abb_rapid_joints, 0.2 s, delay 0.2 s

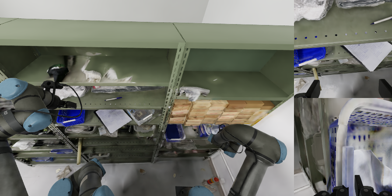R joints -126 -151 -97 9 108 -120, 564 -817 227, 58 -1 -81, 81 0 58, 13. L joints -46 -53 -110 -86 71 41, 373 406 811, 49 -1 -87, -1 -100 0, 88. Camera -61 -56 1361, 70 0 -72, 4 -100 3
T_ROB_R: MoveAbsJ [-125.7,-151.3,-97.2,8.9,107.7,-120.4], vmax, fine, tool0;
T_ROB_R: g_MoveTo 13.2;
T_ROB_L: MoveAbsJ [-45.6,-53.4,-110.0,-85.7,71.3,41.0], vmax, fine, tool0;
T_ROB_L: g_MoveTo 87.6;

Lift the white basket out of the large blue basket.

T_ROB_R: MoveAbsJ [-126.8,-152.5,-93.9,5.4,107.4,-121.3], vmax, fine, tool0;
T_ROB_R: g_MoveTo 0.1;
